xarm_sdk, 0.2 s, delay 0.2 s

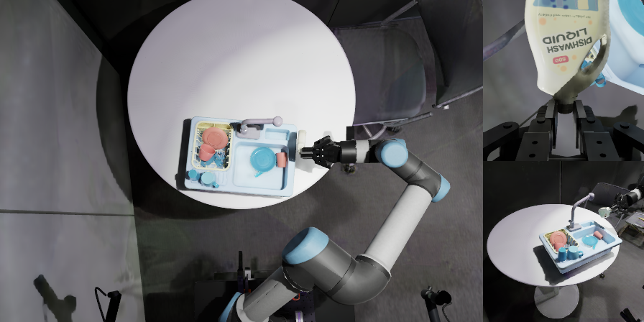R 619 -137 224, 5 98 -21, -62 -13 -77, 13. Camera 413 88 1475, 15 -1 -99, -5 -100 0
arm.set_servo_cartesian([619.0, -137.5, 224.2, -105.1, 36.8, -12.3])
arm.set_gripper_position(127)

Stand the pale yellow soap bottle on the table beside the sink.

arm.set_servo_cartesian([657.9, -197.1, 156.7, -100.7, 69.9, -24.5])
arm.set_gripper_position(5)
